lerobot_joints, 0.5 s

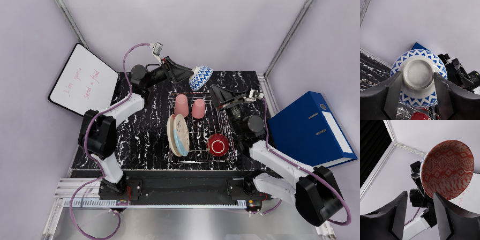R joints 28 63 28 60 3 80, 303 -112 370, 82 38 43, 45 4 -89, 42. L joints -23 105 77 54 47 -57, 392 -18 377, 27 -91 30, -83 -6 56, 48. Camera -120 11 854, 51 1 -86, 0 -100 -1
{"right_j1.pos": 27.7, "right_j2.pos": 63.0, "right_j3.pos": 28.1, "right_j4.pos": 59.5, "right_j5.pos": 3.3, "right_j6.pos": 80.1, "right_grip.pos": 48, "left_j1.pos": -23.4, "left_j2.pos": 104.5, "left_j3.pos": 76.7, "left_j4.pos": 54.2, "left_j5.pos": 47.2, "left_j6.pos": -56.8, "left_grip.pos": 56}

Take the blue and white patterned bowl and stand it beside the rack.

{"right_j1.pos": 28.0, "right_j2.pos": 63.1, "right_j3.pos": 28.3, "right_j4.pos": 60.1, "right_j5.pos": 4.1, "right_j6.pos": 80.0, "right_grip.pos": 48, "left_j1.pos": -23.3, "left_j2.pos": 104.3, "left_j3.pos": 77.0, "left_j4.pos": 56.2, "left_j5.pos": 46.6, "left_j6.pos": -57.6, "left_grip.pos": 7}
